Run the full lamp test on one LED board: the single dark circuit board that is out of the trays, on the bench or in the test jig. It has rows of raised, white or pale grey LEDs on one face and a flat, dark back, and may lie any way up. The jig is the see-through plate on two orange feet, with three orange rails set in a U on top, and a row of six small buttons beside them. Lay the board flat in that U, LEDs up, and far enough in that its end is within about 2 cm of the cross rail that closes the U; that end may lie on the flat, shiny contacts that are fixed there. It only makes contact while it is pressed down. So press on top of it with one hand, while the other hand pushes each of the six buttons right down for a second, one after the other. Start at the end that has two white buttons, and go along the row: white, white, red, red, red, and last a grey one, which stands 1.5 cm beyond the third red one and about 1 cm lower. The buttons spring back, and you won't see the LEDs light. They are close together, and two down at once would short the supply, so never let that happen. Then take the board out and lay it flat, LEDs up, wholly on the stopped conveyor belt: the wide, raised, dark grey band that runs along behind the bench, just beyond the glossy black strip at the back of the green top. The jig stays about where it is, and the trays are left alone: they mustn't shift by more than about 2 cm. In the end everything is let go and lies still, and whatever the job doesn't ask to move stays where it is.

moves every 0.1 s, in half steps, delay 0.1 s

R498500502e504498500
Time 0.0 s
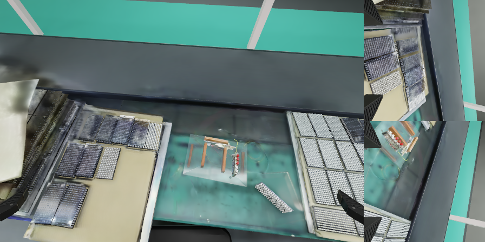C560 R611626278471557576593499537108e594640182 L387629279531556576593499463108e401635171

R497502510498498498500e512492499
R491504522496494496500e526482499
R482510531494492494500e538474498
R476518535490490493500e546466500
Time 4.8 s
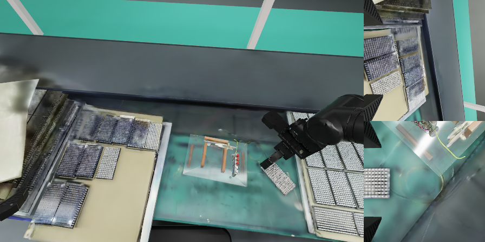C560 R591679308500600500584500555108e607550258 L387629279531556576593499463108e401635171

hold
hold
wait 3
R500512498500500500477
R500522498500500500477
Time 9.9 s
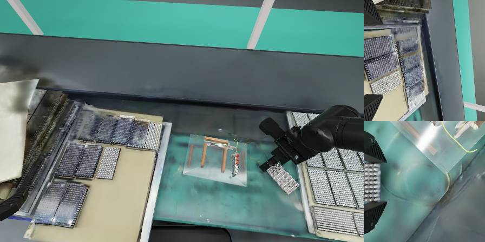C560 R592687306501600501584499555068e608555261 L387629279531556576593499463108e401635171

R498470504
R498484504
R498494504
hold
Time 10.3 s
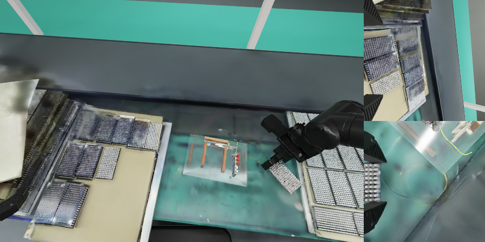C560 R592683307501600501584499555068e608552259 L387629279531556576593499463108e401635171

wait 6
R498498504500498500490e498500502
R495496518504490500490e494496504
R490492539510482497490e486490509
R483486553516474495490e479486511
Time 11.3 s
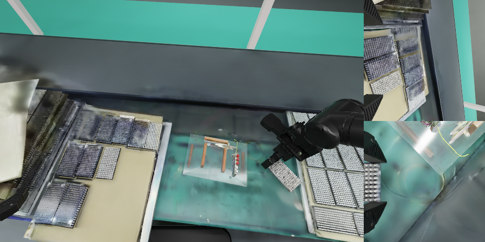C560 R591682309501600503581497558068e607551260 L387629279531556576593499463108e401635171

R471480564518464493490e475482513
R458474570520456493490e467480516
R438470575522448493490e461476518
R422466568520440493490e457474518
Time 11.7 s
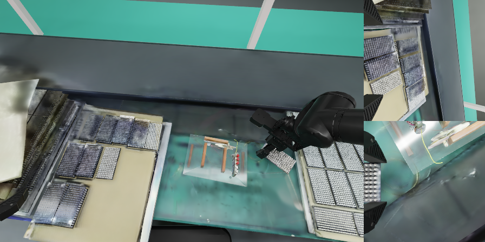C560 R585678323503598518561484577068e602548262 L387629279531556576593499463108e401635171

R401466559518434493490e453474519
R386466546516428493490e449474519
R375472523512424493490e445474517
R372478499508422492490e443474515
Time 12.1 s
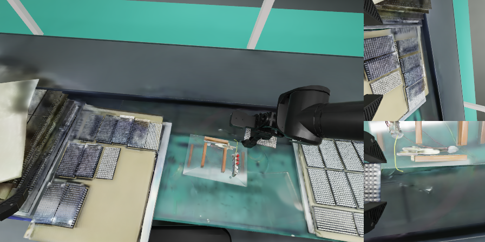C560 R564671334495595530516471594068e592543266 L387629279531556576593499463108e401635171

R372488473503420490490e441476513
R379496450499418490490e439476511
R394504428495418488490e440478509
R419510414493422484490e442480505
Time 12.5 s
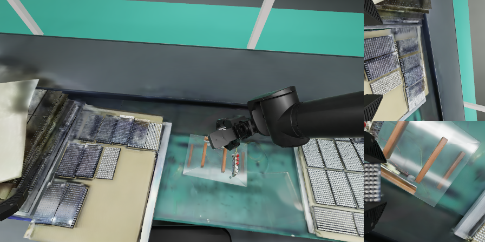C560 R539669328485596525458471586068e580538269 L387629279531556576593499463108e401635171

R439514405491428482490e444484505
R459516402489432483490e446486503
R477516405487436483490e450488501
R496516416489446481490e456492500
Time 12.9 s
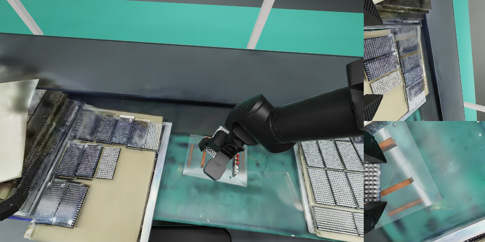C560 R528672309487599510417484553068e569535270 L387629279531556576593499463108e401635171

R506512430491454482490e462494500
R507510442491462486490e468496500
R510506459493472490490e476498499
R505504476496484494490e486498499
